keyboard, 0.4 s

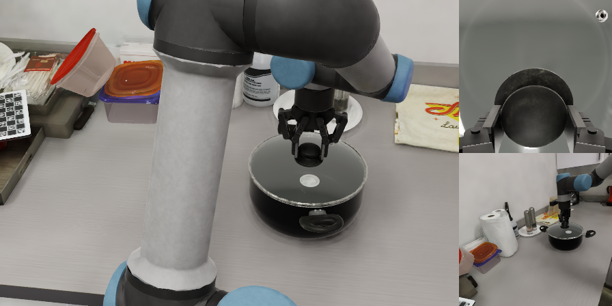R 160 785 1046, -1 100 -5, 99 0 -13, 42. Camera 940, 0 60 80, 100 0 0

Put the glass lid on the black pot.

> r1 z40
